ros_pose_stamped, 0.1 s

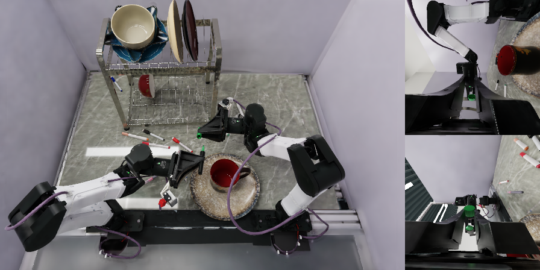R 261 -4 230, 12 99 -2, -3 -1 -100, 25. L 138 2 236, -15 -99 0, 0 0 -100, 26. Camera -184 8 956, 51 -2 -86, -1 -100 2
right_pose: {position: {x: 0.2609, y: -0.0039, z: 0.2295}, orientation: {x: -0.711, y: 0.051, z: -0.033, w: 0.700}}
right_gripper: {position: 0.0250}
left_pose: {position: {x: 0.1382, y: 0.0018, z: 0.2361}, orientation: {x: -0.055, y: -0.704, z: 0.706, w: 0.052}}
left_gripper: {position: 0.0255}

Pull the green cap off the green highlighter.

right_pose: {position: {x: 0.2778, y: -0.0067, z: 0.2304}, orientation: {x: -0.709, y: 0.078, z: -0.060, w: 0.699}}
right_gripper: {position: 0.0000}
left_pose: {position: {x: 0.1201, y: 0.0014, z: 0.2301}, orientation: {x: -0.081, y: -0.703, z: 0.701, w: 0.086}}
left_gripper: {position: 0.0000}
